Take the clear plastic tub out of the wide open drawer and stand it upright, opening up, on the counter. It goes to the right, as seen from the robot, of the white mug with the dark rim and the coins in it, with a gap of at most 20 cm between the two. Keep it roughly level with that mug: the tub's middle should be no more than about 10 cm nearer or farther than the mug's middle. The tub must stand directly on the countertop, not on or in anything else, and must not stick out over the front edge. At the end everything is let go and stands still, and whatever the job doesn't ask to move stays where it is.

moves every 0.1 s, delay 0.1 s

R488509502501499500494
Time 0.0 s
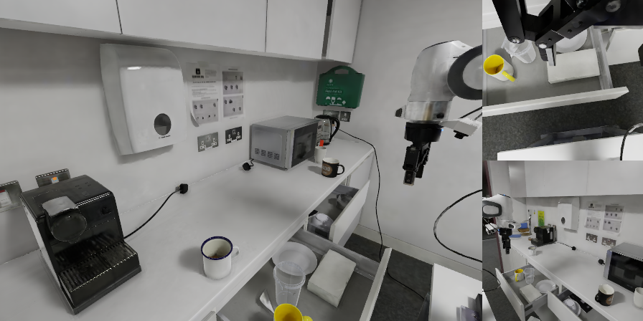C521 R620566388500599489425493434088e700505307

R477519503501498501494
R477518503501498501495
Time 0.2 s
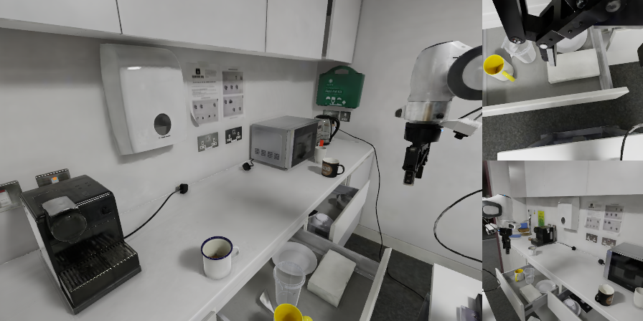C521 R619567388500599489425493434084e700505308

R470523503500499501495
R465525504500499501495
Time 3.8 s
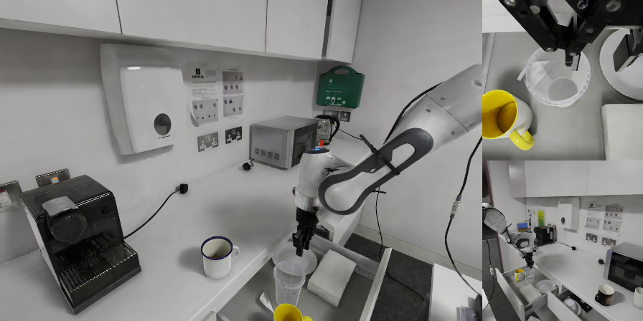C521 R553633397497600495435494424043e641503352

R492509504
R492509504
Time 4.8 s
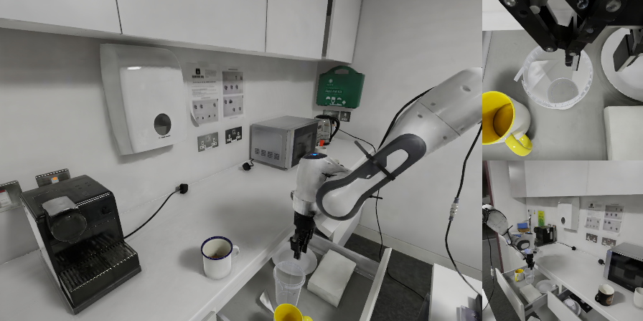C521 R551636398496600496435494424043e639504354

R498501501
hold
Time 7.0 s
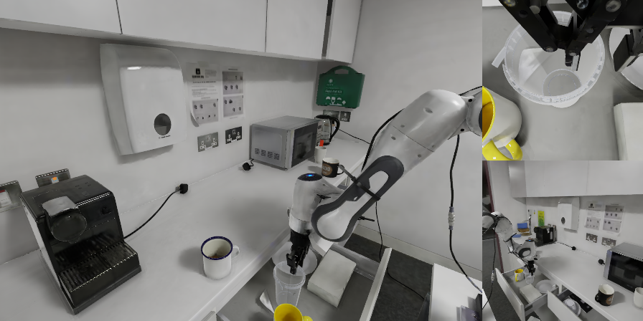C521 R550653398496600496435494425043e630511360

R501500503
R501500503
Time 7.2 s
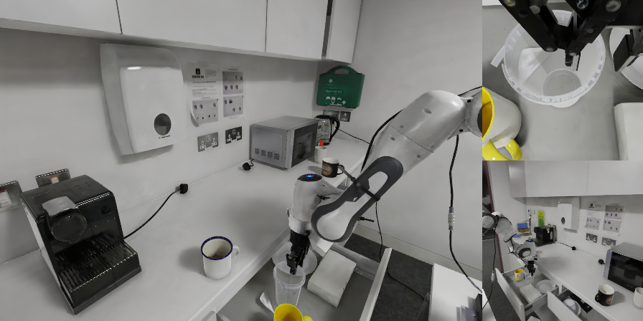C521 R550654398496600496435494425043e630511361

R501500503
R501500502
hold
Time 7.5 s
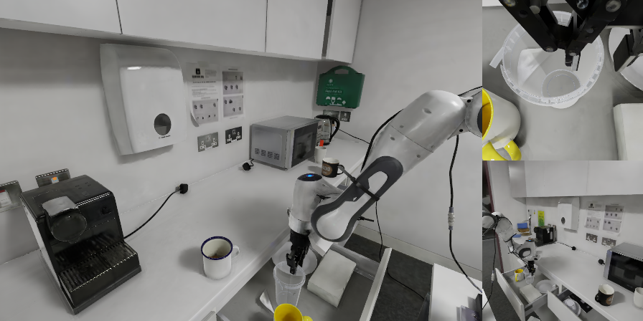C521 R550654398496600496434494425043e630511361

hold
hold
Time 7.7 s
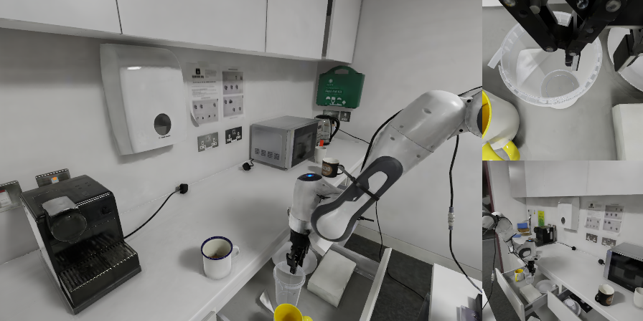C521 R550654399496600496434495425043e630511361

hold
hold
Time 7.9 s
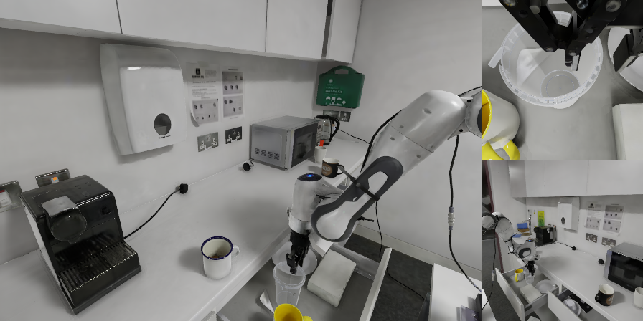C521 R550654399496600496435495425043e630511360

hold
hold
R500500500500500500460
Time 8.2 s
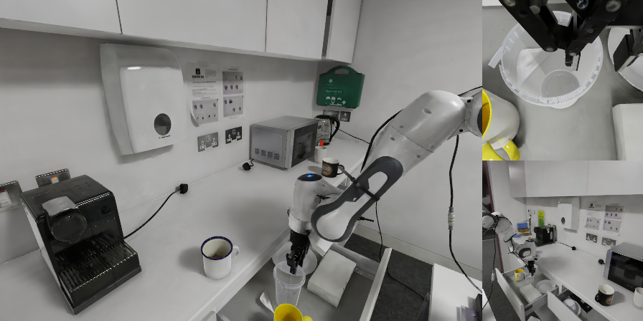C521 R550654399496600496435495425043e630511360

R500500500500500500460
R500500500500500500461
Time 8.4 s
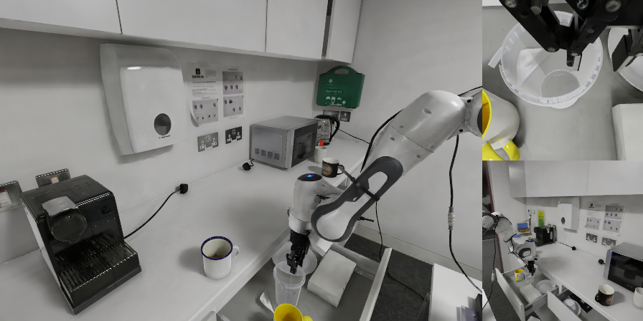C521 R550654399496600496435495425035e630511360

R500500500500500500470
R500500500500500500479
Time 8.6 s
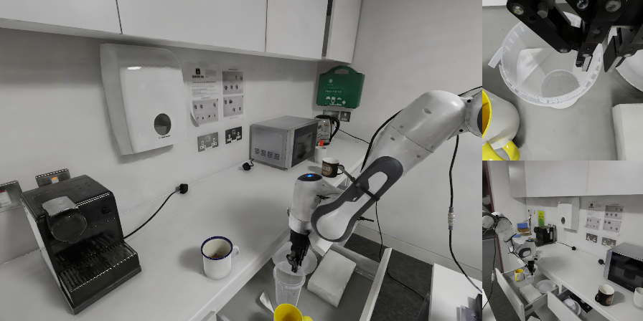C521 R550654399496600496435495425017e630511360

R500500500500500500488
R501500500500500500492
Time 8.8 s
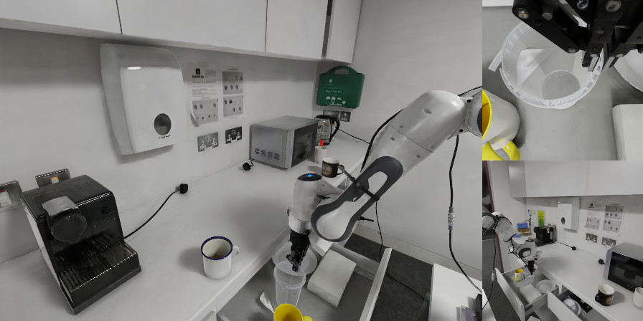C521 R550653399496600496435495425009e630511360

R501500500500500500492
R501500500500500500492
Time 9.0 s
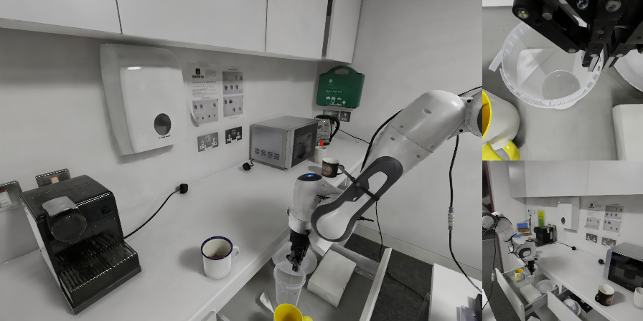C521 R550653399496600496435495425009e630511360

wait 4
R501493500
R501485500
R501471500
R501457499
R503441498
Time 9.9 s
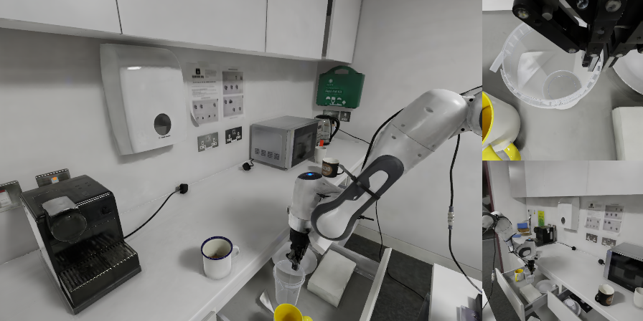C521 R549651399495600497435495425008e631510360

R504429497
R505422496
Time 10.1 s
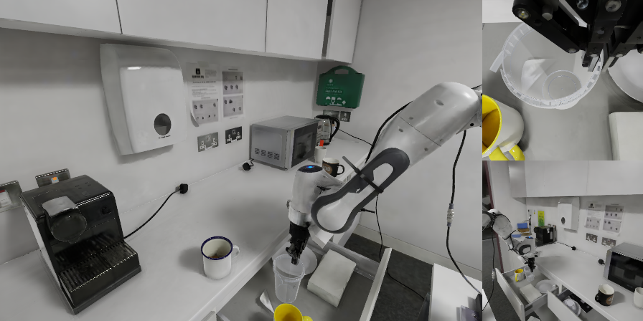C521 R549644400495600497435495424008e634508357

R506421495
R506422494
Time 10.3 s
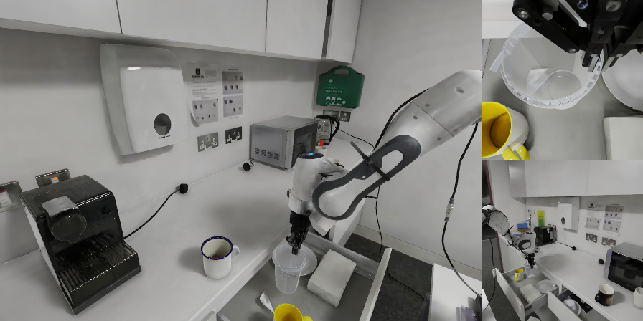C521 R549636400496600498435495424008e637505355

R506424494497501499492
R506426494497501499492
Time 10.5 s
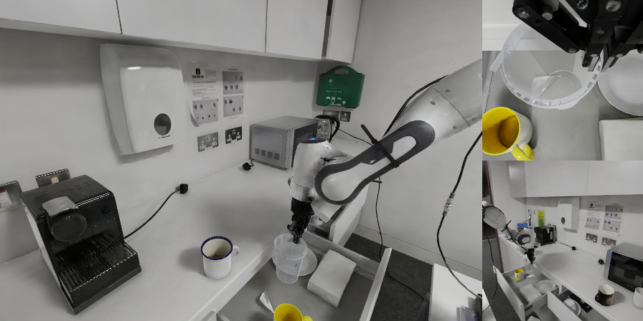C521 R549622400496600499435496424008e643502351

R505426494497501499492
R504433493497501500492
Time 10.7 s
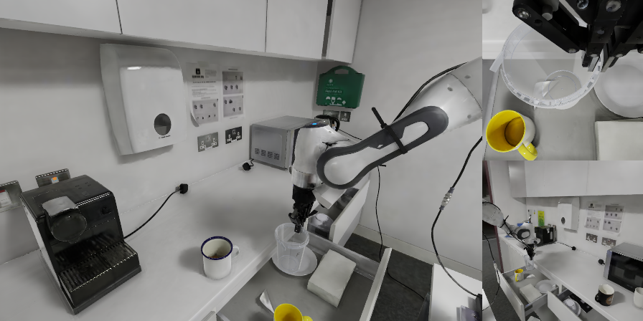C521 R549612401496600499435497424008e648500348

R503439493496501500492
R503460492496501500492
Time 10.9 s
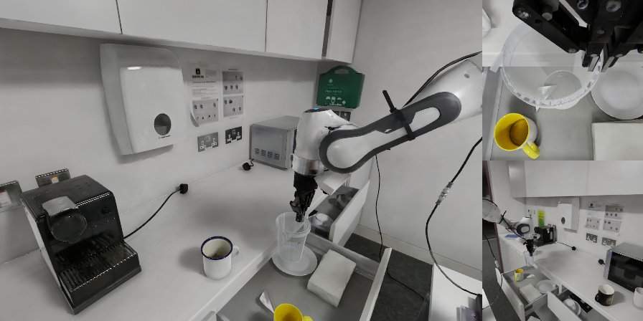C521 R549602401496600499435497424008e651498346

R503477492496501500492
R502490492496500499492
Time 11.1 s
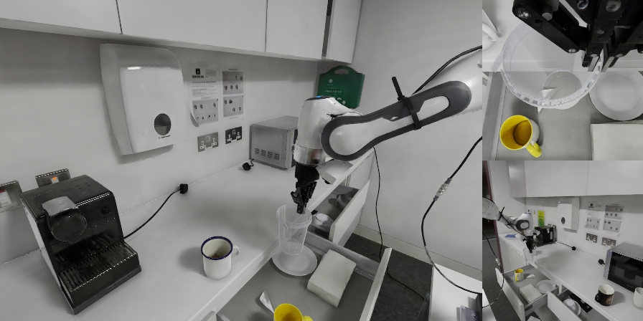C521 R549596401496600499435497424008e653498344

R502496492496500499492
R502496493496500499492
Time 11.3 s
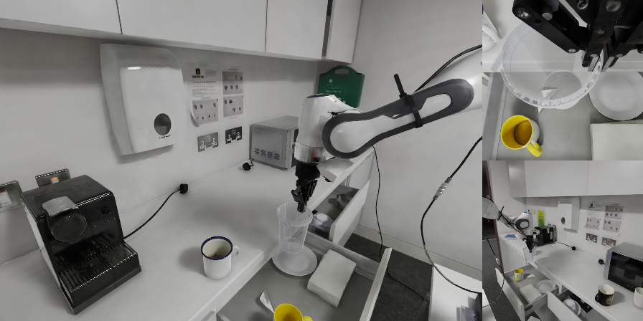C521 R550595401496600499434497425008e653498344

R501496493496500500492
R500496495497500500492
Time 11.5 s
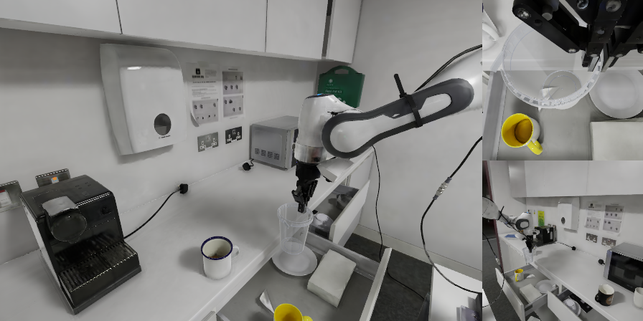C521 R550595400497600498434496425008e653498344

R500496497
R500497498
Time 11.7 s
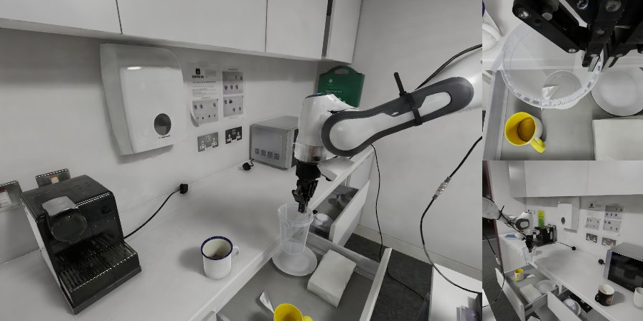C521 R550595399497600497434495425008e653498344

R500499498
hold
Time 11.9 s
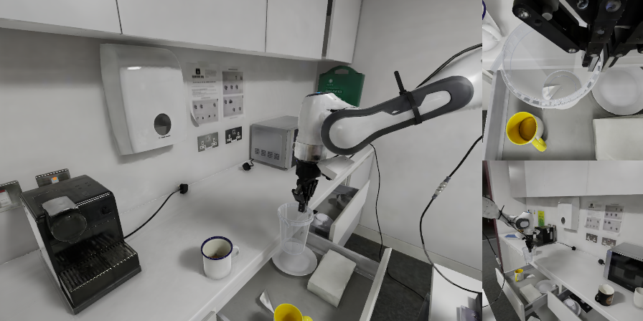C521 R550594399497600496434495425008e653498344

hold
hold
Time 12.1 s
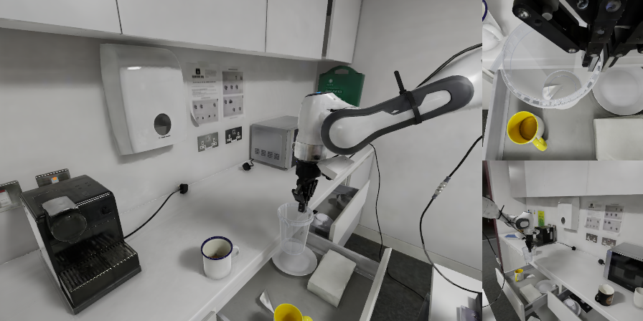C521 R550594399497600496434495425008e653498344

hold
R491500508
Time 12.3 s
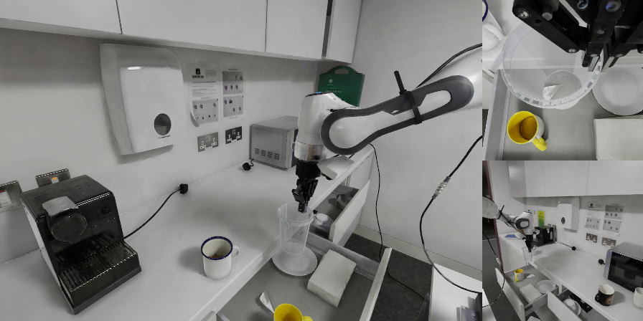C521 R550594399497600496434495425008e653498344

R481500515
R469501523
R460503529499500500492
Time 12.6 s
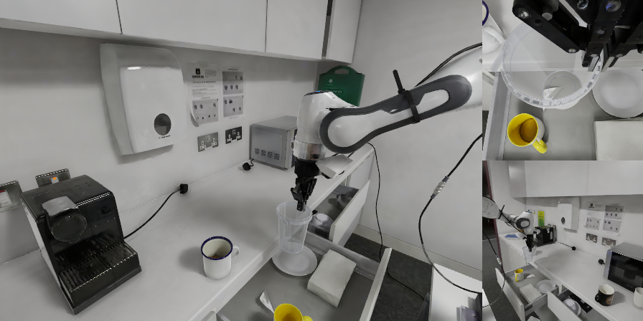C521 R548593400496600496434494425008e652498345

R462505528
R460506530
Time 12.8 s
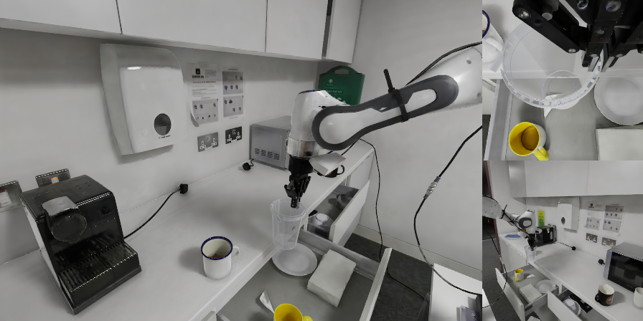C521 R543593403495600496434493425008e648499348

R458506532
R459504531
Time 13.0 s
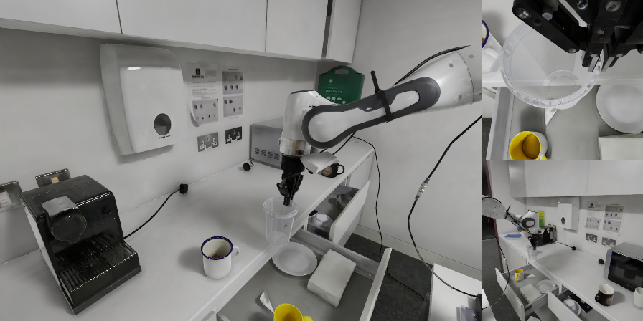C521 R539593407495600495434493425008e644502352

R458506533
R457507535500500498492
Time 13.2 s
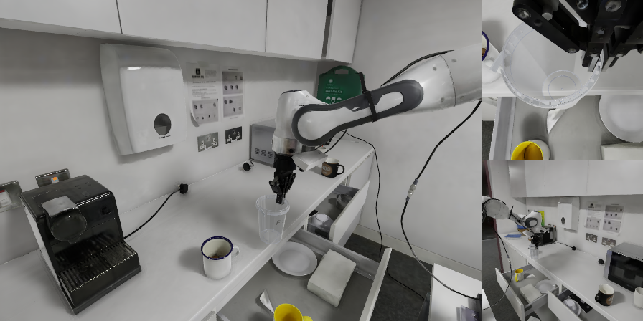C521 R533593410494600494434492425008e639505355

R459508535
R463514533
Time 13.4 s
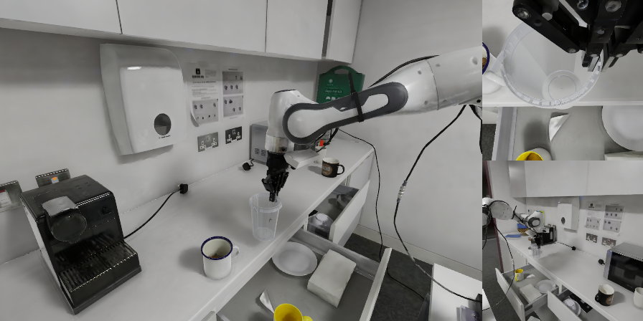C521 R528593414494600492434491425008e634508359

R468518529
R474519525502499498492
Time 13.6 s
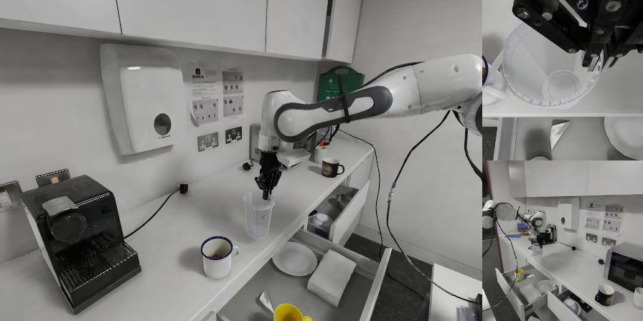C521 R524594417494599492434490426008e631511362

R480517520503499498492
R485515516503499498492
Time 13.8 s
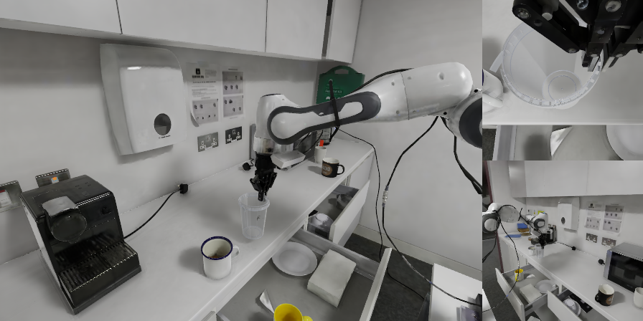C521 R521597419494599491434489426008e627515365

R490514512503500498492
R493513510503500498492
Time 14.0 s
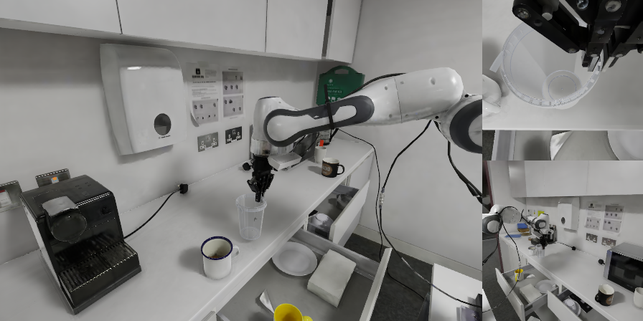C521 R518599421494599490434489425008e624518366

R495513508503500498492
R496513508503500498492
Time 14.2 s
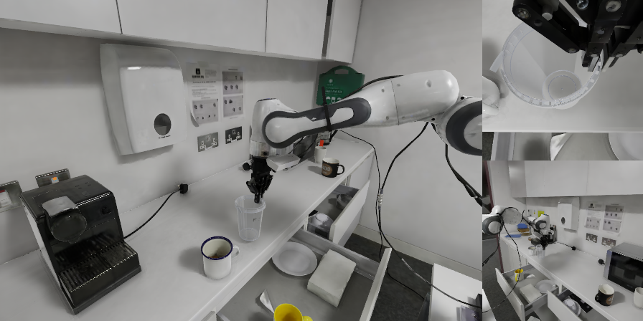C521 R518600422494599490434489426008e624519367

R496514508503500498492
R496514508503500498492
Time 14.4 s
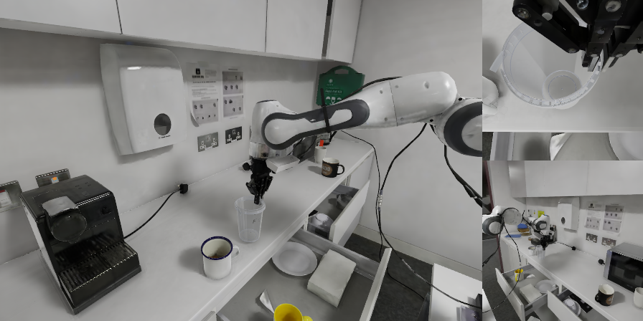C521 R518602422495599490434489426008e623519367

R496511508503500499492
R496509508504500499492
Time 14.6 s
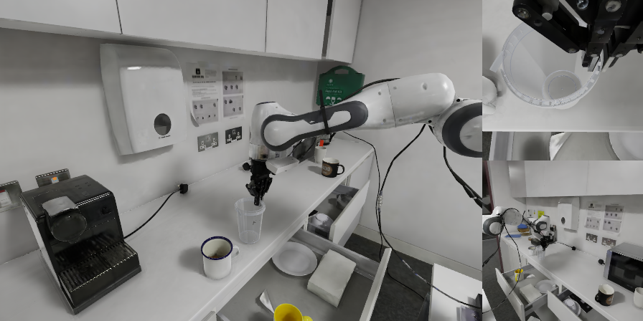C521 R518603422495599489434489426008e623520368

R496506508504500499492
R495505507504499499492
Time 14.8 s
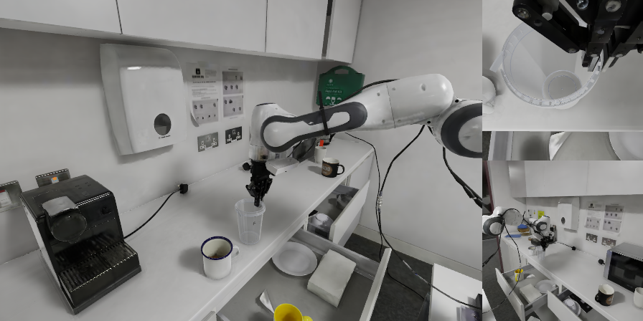C521 R518604422496599489434489426008e623520368

R495505507504499499492
R495505507504500499492
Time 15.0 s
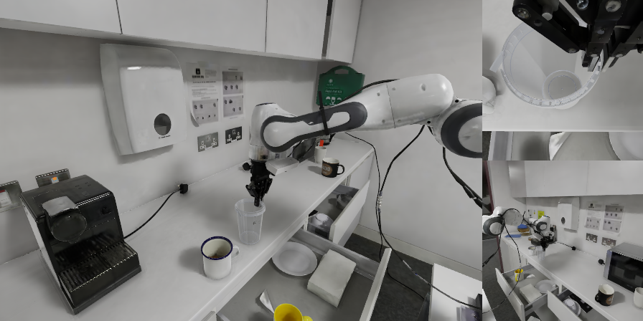C521 R518604422495599489434489426008e623520368

R496505506504500499492
R496504504
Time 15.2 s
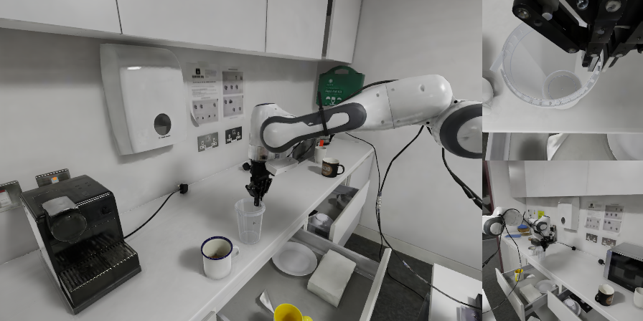C521 R517604423496599490434490425008e622521368

R496502502
R498502501
